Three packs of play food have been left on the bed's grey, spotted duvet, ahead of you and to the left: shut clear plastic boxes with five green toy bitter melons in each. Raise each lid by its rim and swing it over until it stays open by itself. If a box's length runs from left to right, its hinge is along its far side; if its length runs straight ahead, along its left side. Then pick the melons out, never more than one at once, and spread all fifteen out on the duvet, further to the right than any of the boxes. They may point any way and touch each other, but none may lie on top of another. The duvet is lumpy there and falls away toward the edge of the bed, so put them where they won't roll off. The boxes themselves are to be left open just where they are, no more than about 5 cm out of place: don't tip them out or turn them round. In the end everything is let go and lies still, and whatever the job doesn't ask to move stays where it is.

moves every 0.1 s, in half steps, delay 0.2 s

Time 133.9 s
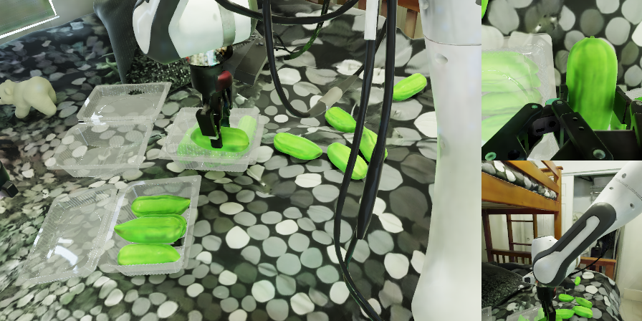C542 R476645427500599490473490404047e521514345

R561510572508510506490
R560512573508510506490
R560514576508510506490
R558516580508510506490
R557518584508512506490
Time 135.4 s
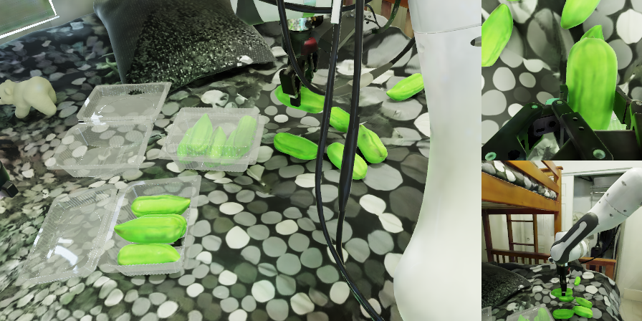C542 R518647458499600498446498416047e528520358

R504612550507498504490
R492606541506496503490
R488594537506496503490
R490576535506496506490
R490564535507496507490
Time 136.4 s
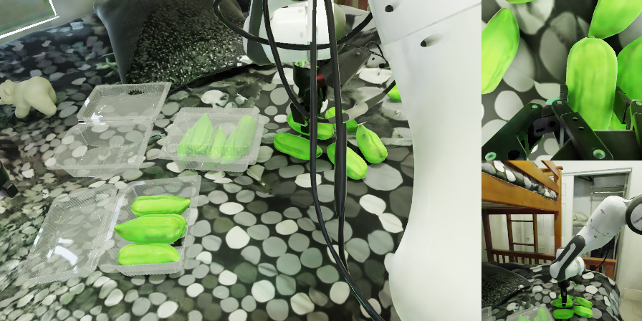C542 R523669463500600499444499417047e525533369

R490520527507496507490
R491520525506496506514
R493520524504496507511
R495518521504498504511
R498514516503498503505
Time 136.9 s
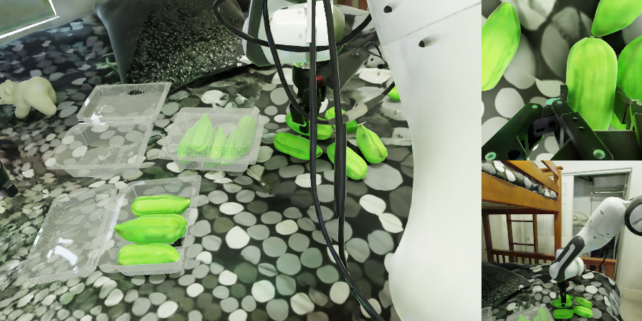C542 R522670464499600500444499417050e525534370

R498510510
R497504503
hold
R499496499
R500496497
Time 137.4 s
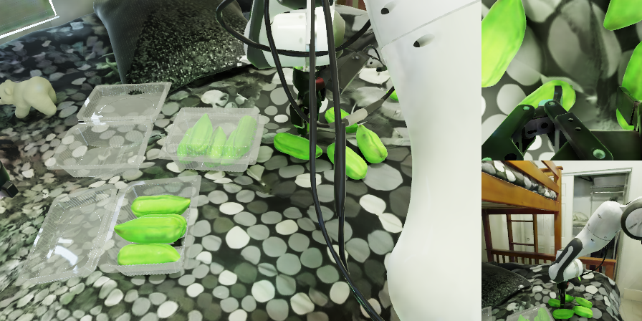C542 R522673467498600501445500416058e525536372

R500496497
R501496496
R501456496
R501416496
R500380494500502500512
R502356484497500500512
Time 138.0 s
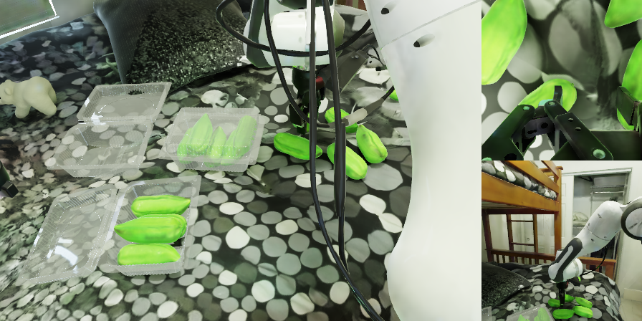C542 R521671468497600502445500416058e525535371

R505388476494500497510
R508430468493502496500
R510472465492502494500
R512496463492504494500
R512502466492504494500
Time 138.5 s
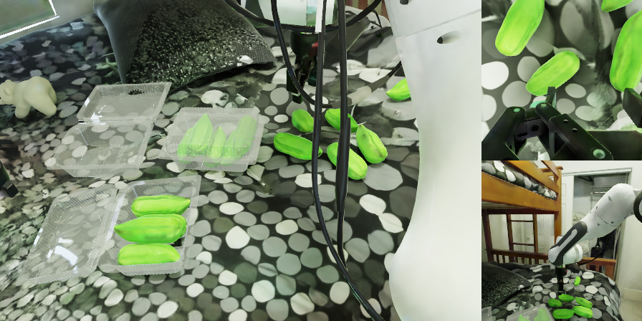C542 R520652471495600505446501416070e527527365

R510500470493504493500
R507496479494502494500
R503490486
R502490493
R501492496
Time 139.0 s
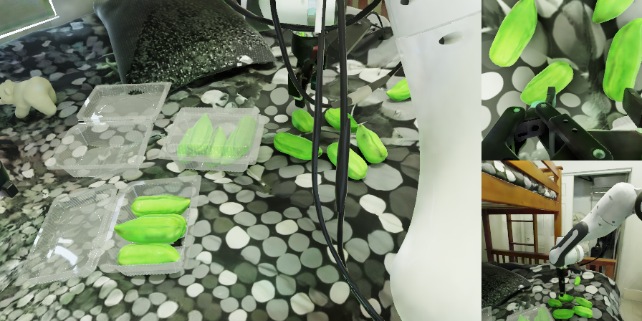C542 R521653467497600501445500416070e527526364

R501496499
hold
hold
R500504503
R500504503
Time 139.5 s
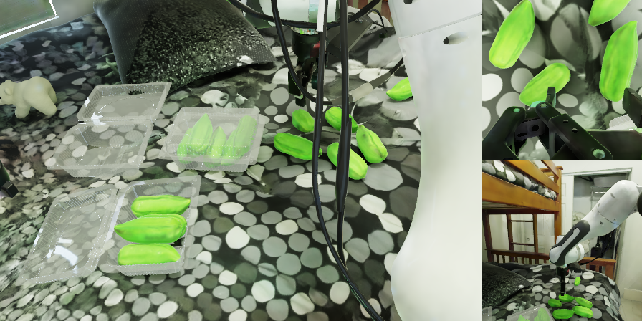C542 R522652466498600501445499416070e527525363

R500502503
R500502503
R500502503
R500502503
R500502503
R449500482499494501500e490494490
R327490417496478501500e472474457
R180474314493456501500e452446410
R218470328496462501500e459448415
R319470372499476501500e477458433
R306456309500466500500e490444409
R276446224504450499500e500432383
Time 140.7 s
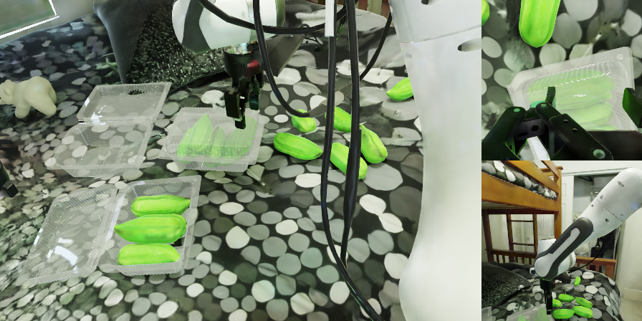C542 R487651450498600497460496409070e521522356

R313452258504458499500e503442400
R381462331504474501500e507456424
R409462329508472503500e519458425
R440470358508474503500e522466440
R453478392508480503500e519474454
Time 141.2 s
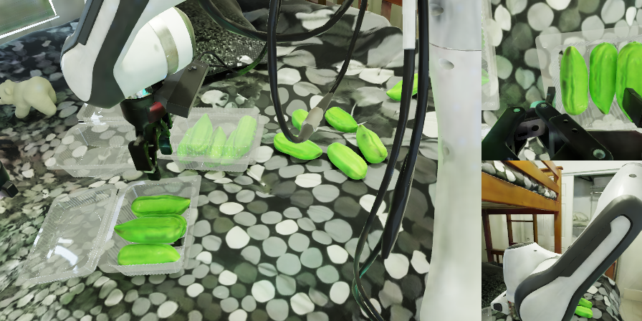C542 R446644406501600496486496401070e517513339

R474484436507490504500
R495490483504498504500
R506496509504502504500
R504498513504502504500
R501498510504502504500
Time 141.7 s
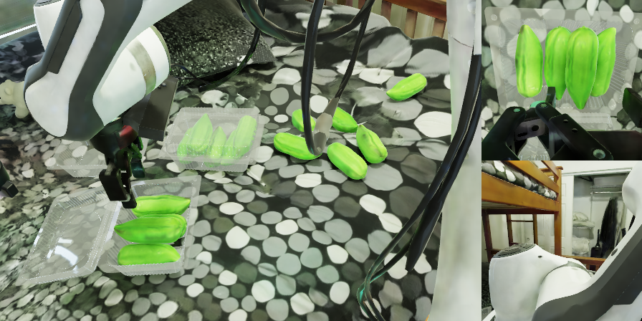C542 R439641389502600498497498400070e519510332

R500498506
hold
hold
hold
hold
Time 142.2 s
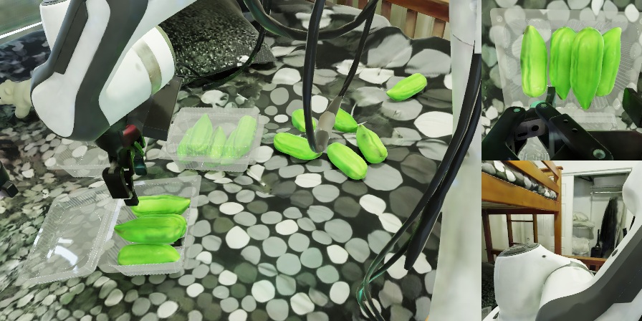C542 R439641390500600500496500400070e519509332

hold
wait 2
R502528493500500500493
R504554485500500500493
R505578482500502500494
R500596480
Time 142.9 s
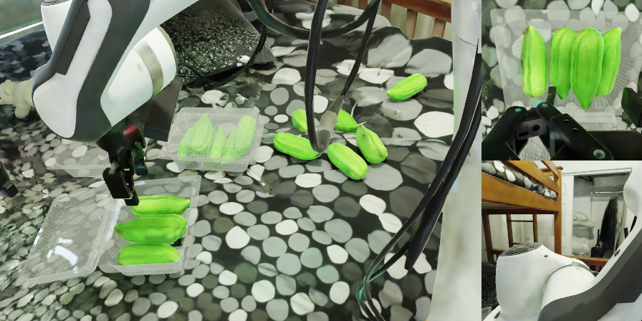C542 R440641390500600500496500400066e519509332

R495604486
R492606491
R489590497
R489576500
R487556501
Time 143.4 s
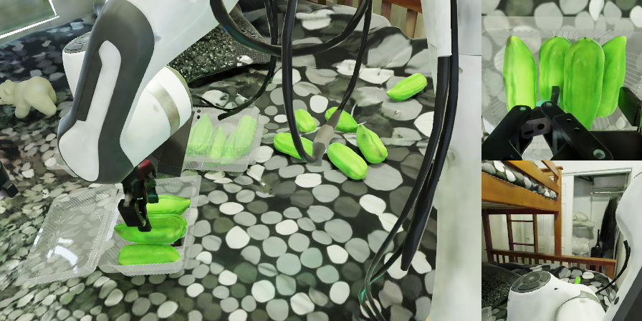C542 R442656387500600500495500400063e514513335

R484540504
R486526505
R484518507
R484512507
R484512507
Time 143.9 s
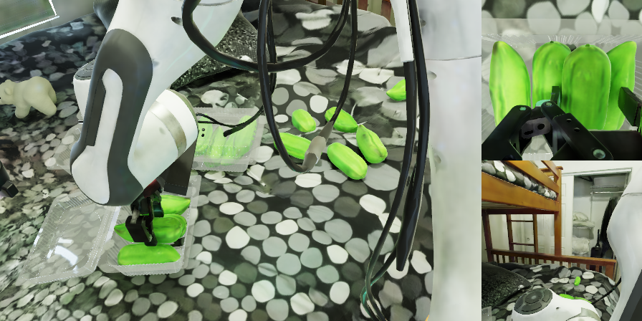C542 R442664386500600500495500400063e510517338

R484512507
R484512507
R487512504499500499460
R490510501499500499460
R494506500499500499460
R499502499499500499460
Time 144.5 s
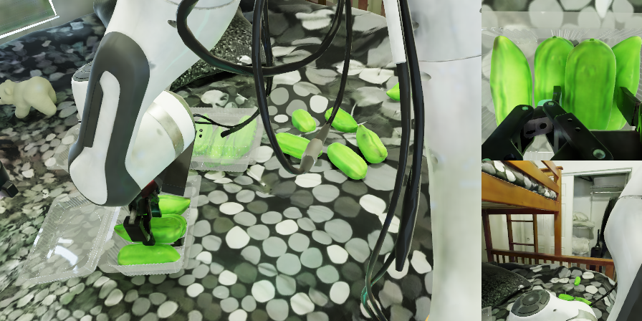C542 R441665387499600500495500400055e509518339

R503500497499500499460
R503500497499500499460
R504500496499500499460
R504500496
R504500496
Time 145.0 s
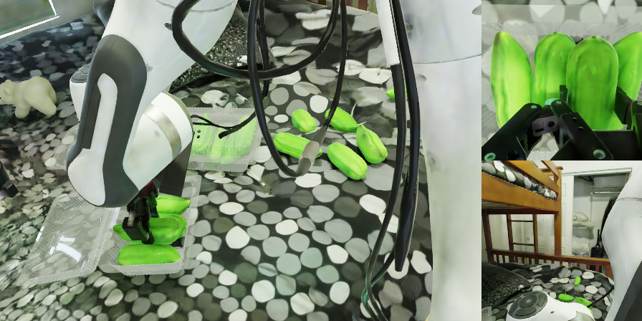C542 R440666388499600500495500400048e508518340

R503500497
R503500497
R501488499
R500478497
R499436499
R499392499
R500354500
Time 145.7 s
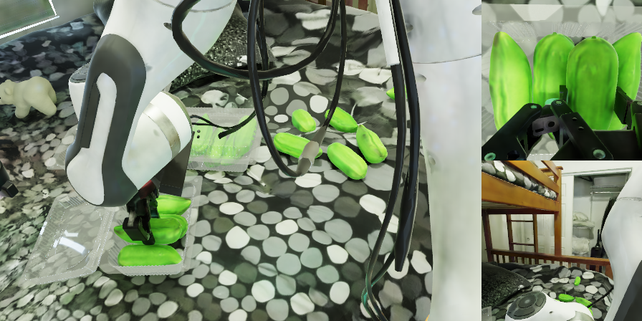C542 R440666387501600499495500400048e509518339

R504332499
R507370496
R510418493
R511464492
R513492490
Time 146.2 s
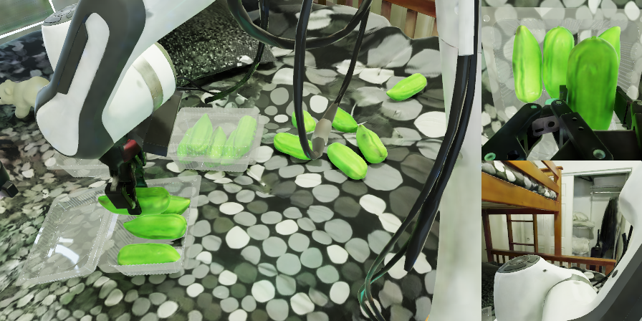C542 R439644388501600500495500400048e517511333

R511498492
R507496493
R503490497
R499488499
R497490500
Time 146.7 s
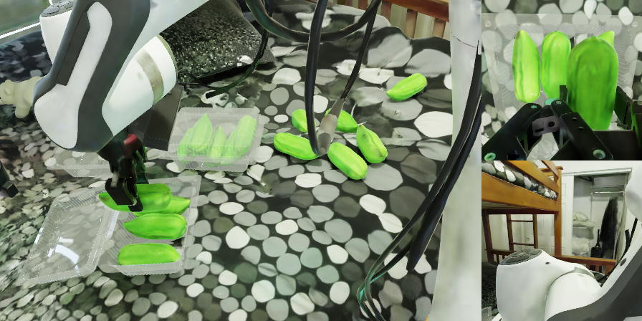C542 R440643387502600499495499400048e519509332

R497494500
hold
R496504501
R496504501
R496504501
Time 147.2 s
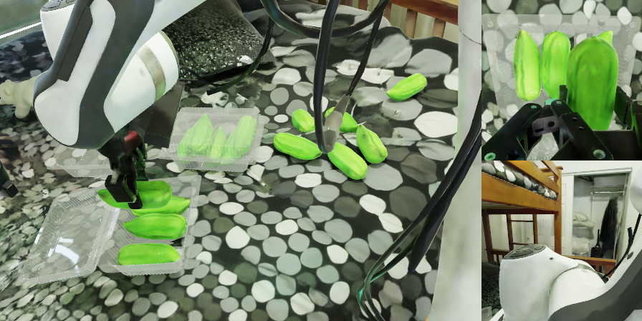C542 R441641387500600500495500400048e520508331

R497504503
R497504503
R499504501
R499504501
R499504501
R498504510e496504507
R498504535500498503490e491508517
R499504574501496504490e485516531
R502504623503492506490e479526551
R509506673506490506490e475540572
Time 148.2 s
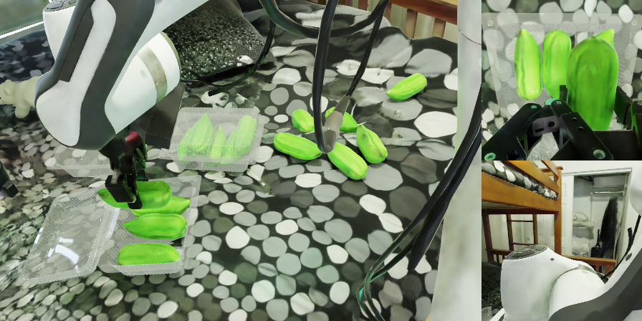C542 R440641388499600500495500400048e520509332

R522512715507486504490e473552593
R540520751508484506490e477566611
R564526775511482506490e485580626
R547524703508488503490e487564596
R569528712508486503490e497574603
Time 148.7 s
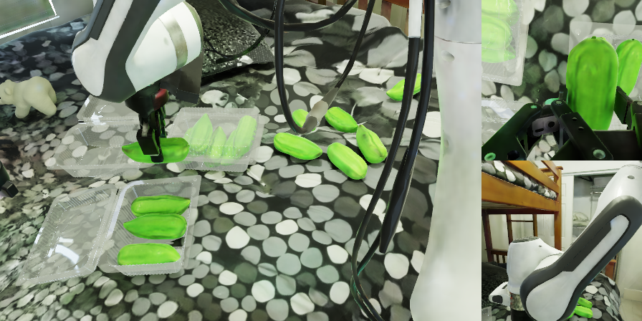C542 R445641416495600504500504400048e519513341

R596530728511482503490e511584609
R643532765516480502490e529600625
R617528707511486500490e525582598
R650534711513486499490e541594602
R675538709516482496490e554604601
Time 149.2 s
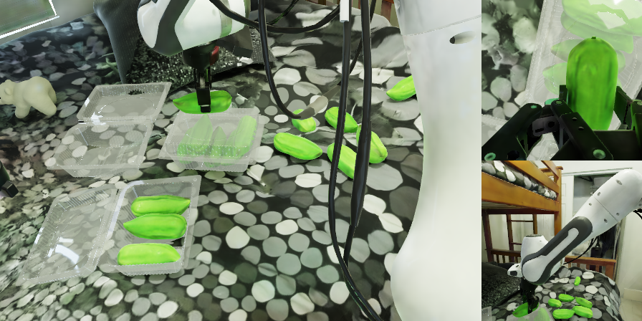C542 R468645463492599512509513401048e522526361

R628528657511486497490e541584577
R670534667513486496490e558594580
R703538663514484495490e572604577
R742540666517482492490e588616576
R686532623513486493490e570594558
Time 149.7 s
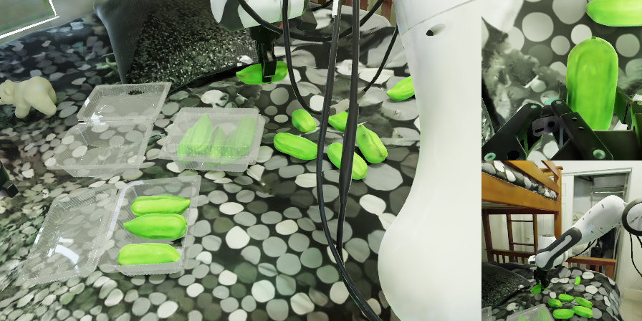C542 R501650495494598521516521404048e532539376

R691534607511488492490e573596549
R683532593511486492490e570596541
R688530585513486490490e573598535
R686528571511488492490e573592529
R656526555509490492490e562582521
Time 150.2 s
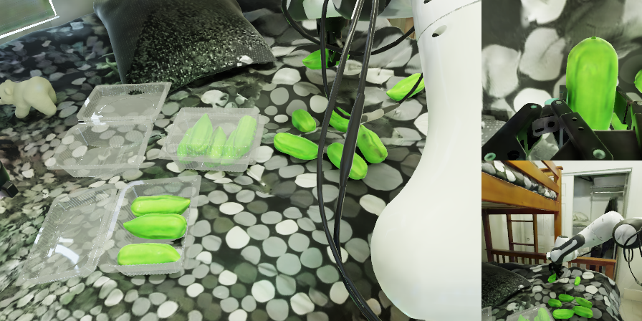C542 R543655515498596528525528407048e547553385

R603518540506492494490e542564515
R546512528504494499490e521546510
R508506520
R491504514
R493502510
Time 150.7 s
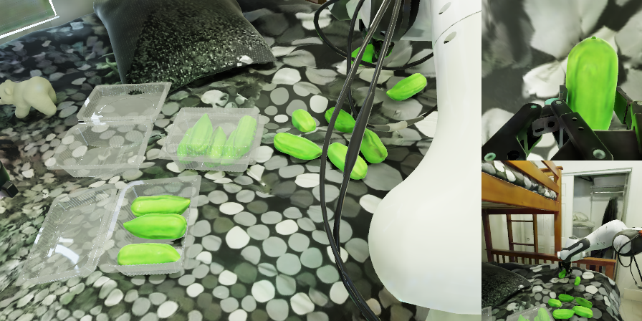C542 R568659522502595532529531409048e557562388

R497502508
R500504506
R501504504
R501504501
hold
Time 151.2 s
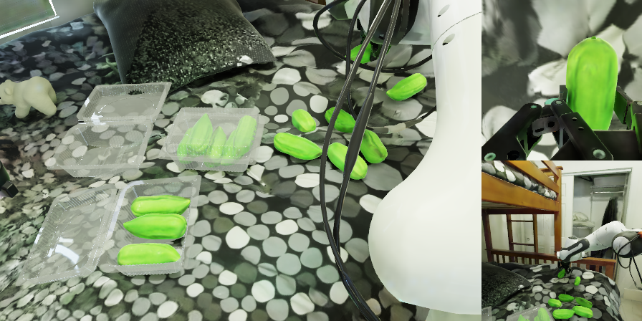C542 R567659524501594534530532410048e556564388

hold
hold
R501498496
hold
hold
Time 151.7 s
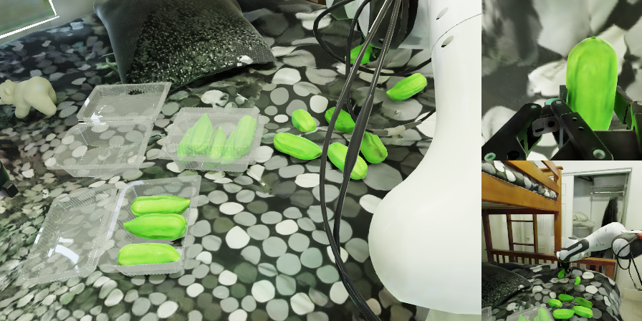C542 R567659524500594533531531410048e557565388

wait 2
R500516497
R500532497
R500550497
R500560500
R501554504
R503546511
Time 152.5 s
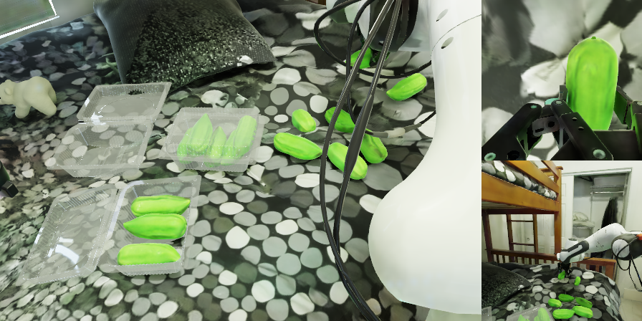C542 R567663522500595531530530409048e557567389

R503532517506500497490
R501522518509500497490
R501512518509500497490
R501504518509500497490
R503500517507500499490
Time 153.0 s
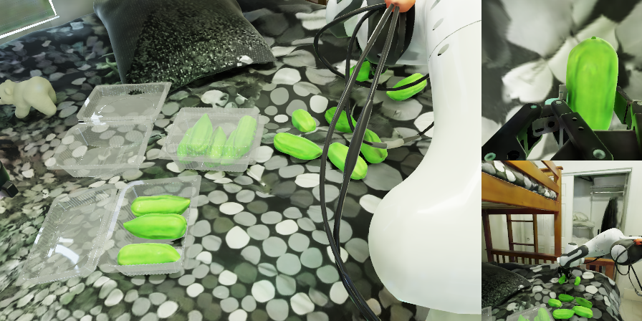C542 R567671521500596529530528409048e557572389

R501498516507500499490
R501500516507500499514
R501502513506500497511
R501502513506500497511
R500502508
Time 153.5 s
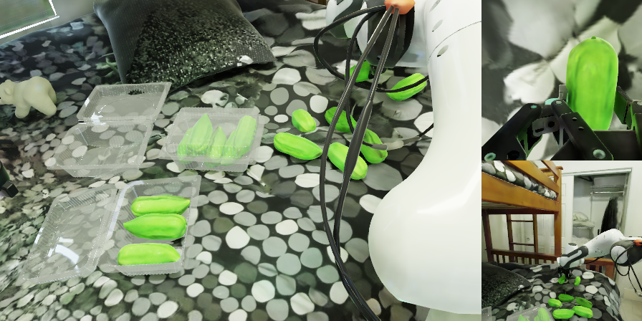C542 R567671522500595530530529409048e557573389

R500502506
hold
hold
hold
hold
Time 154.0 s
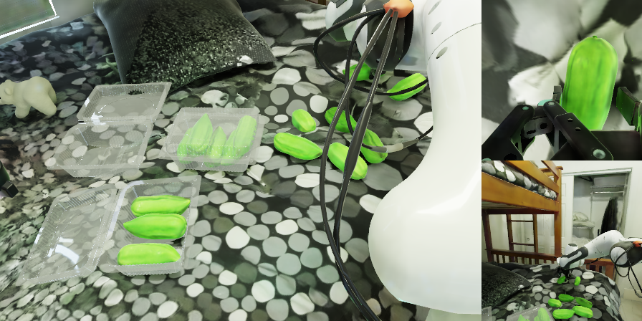C542 R567672523500595533531531410059e557574390

hold
R504500499
R503470497
R503440497
R501412496499500499511
R500394492497500500511
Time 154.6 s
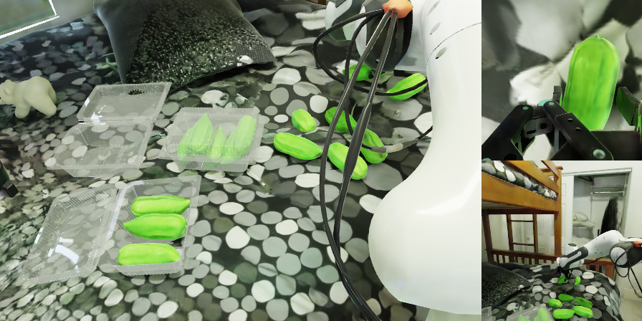C542 R567671524501594533531531410059e557573389

R499420482494500500509
R499452470490500501500
R499484465489500500500
R499500465489500500500
R499504465490500501500
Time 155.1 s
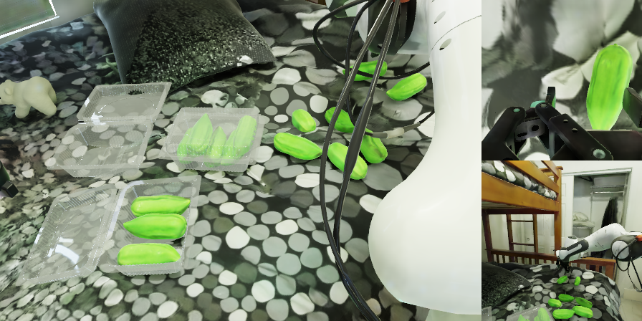C542 R568656528501593537531535412070e556567389

R499500467490500501500
R499496473492500500500
R500496477493500501500
R499500484
R500504492
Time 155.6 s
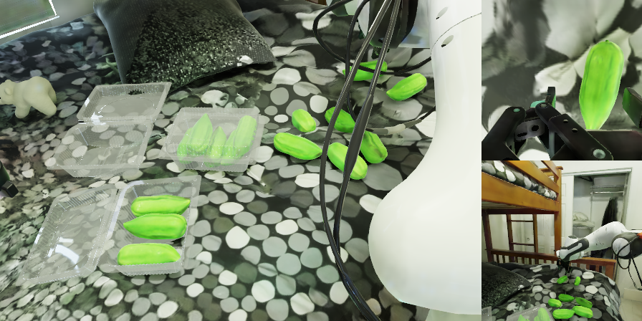C542 R567656525501594534531532411070e556565388

R501508496
R501506501
R501504504
R501500507
R501500507
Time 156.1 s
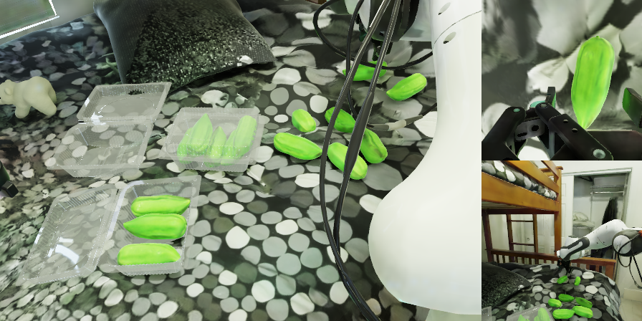C542 R567657522501595532531530410070e556562388

R498500507
R498500507
R498500507
R498500507
R498500507
R489498505e496504501
R456496501500502503500e483494500
R407492490497504506500e466478497
R349484474493508507500e442458489
R293476448490510510500e420434480
R251470413484514510500e403408466
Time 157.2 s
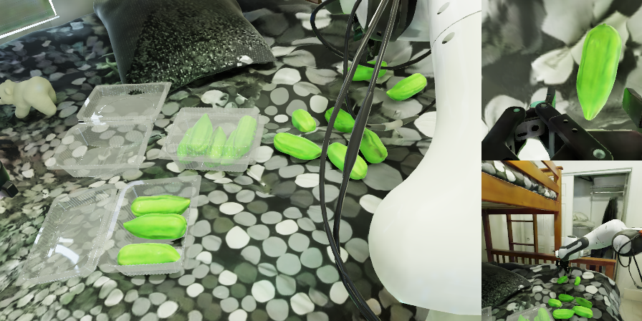C542 R563656523499595532531531410070e555562388

R227464374480516511500e393388450
R312470390482514507500e426406455
R314470360480516505500e427396442
R310468328476520504500e429388427
R280466279475522502500e419376405
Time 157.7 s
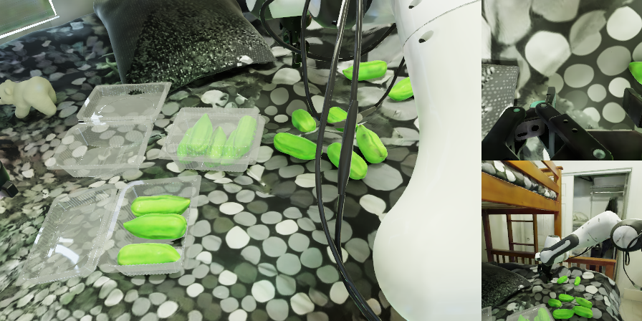C542 R512652512492596526524527407070e537551383

R337470318480518500500e439398420
R340468290479518498500e442392406
R355468265479522495500e452390393
R412476315485518496500e472412413
R406472285483518494500e475408399
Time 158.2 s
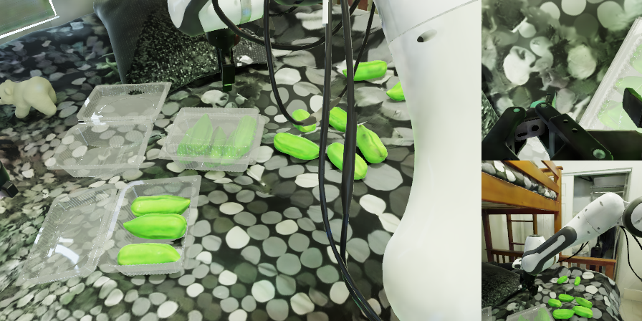C542 R471647481490598515515517403070e523537371

R413472261483520494500e482406389
R413472230483522491500e488404375
R449476293489518491500e497424400
R468474294490518490500e507428401
R492478305490518490500e520434406
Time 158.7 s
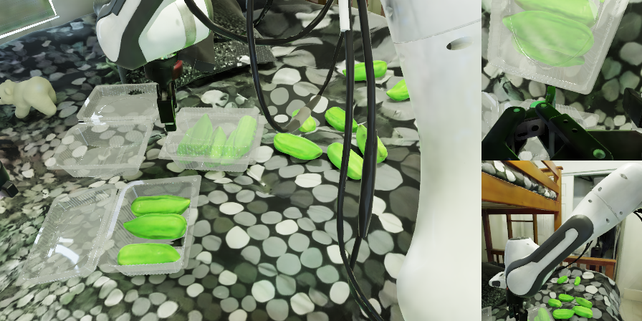C542 R445644440492600506508506400070e516524355

R501482303490520490500e524436407
R507482315493518490500e527442413
R516482347494516491500e529452427
R526484397499512493500e528464445
R529486447500510494500e525474465
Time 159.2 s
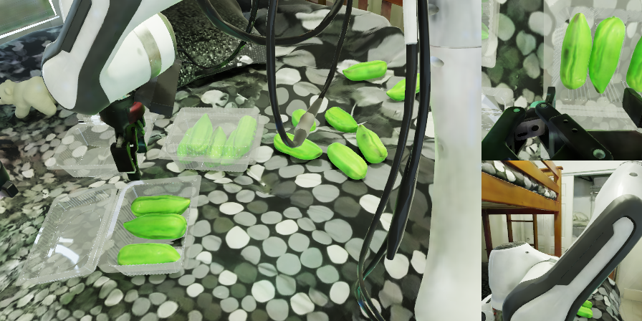C542 R436642405497600500501500400070e515514340

R530488479500508497500
R526492495500508497500
R521494499500508497500
R518494499500508497500
R518494499501508499500
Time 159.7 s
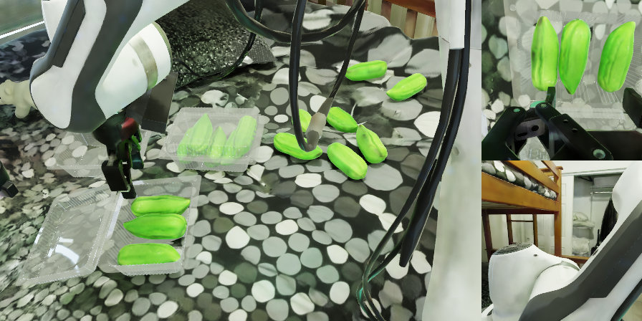C542 R437641395499600499499499400070e517511335

R516492499
R511492497
R506494497
R501498496
hold
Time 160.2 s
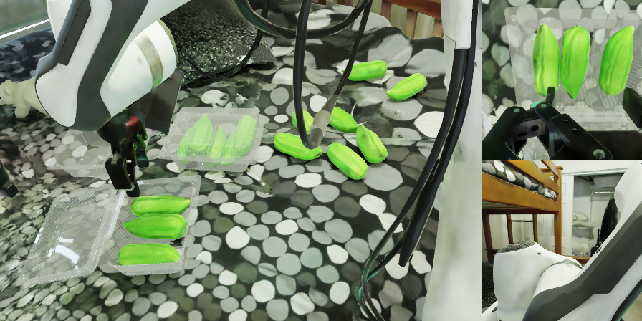C542 R439640395500600500495500400070e519510334

hold
hold
R497502503
R499502504
R497502503
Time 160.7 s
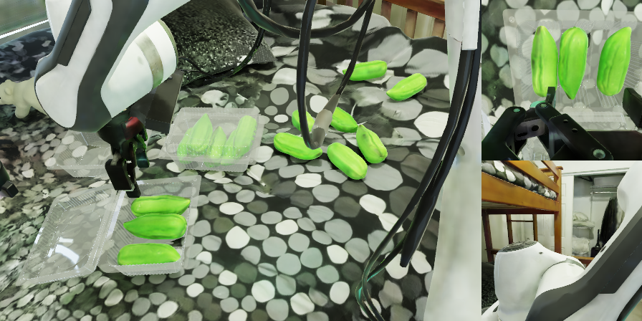C542 R440640395500600500495500400070e519510334

R497502503
R497502503
R497502503
R496522490484500501483
R493542476472504502483
R492560466459504504486
R485570464453504506495
R479574464452504508500
R476574464452506508500
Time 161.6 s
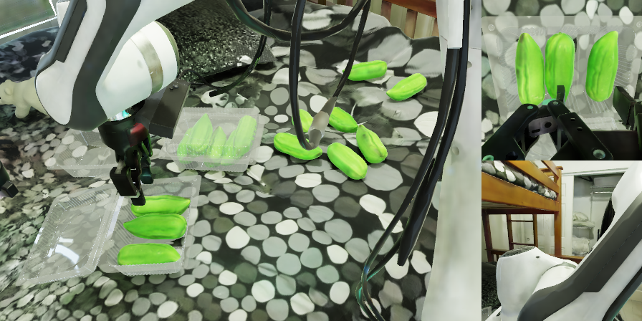C542 R441645390500599489492489401053e517512336

R474574467463504508500
R472574468476502507500
R472576468486500508500
R471576467491498508500
R471568476496498510500
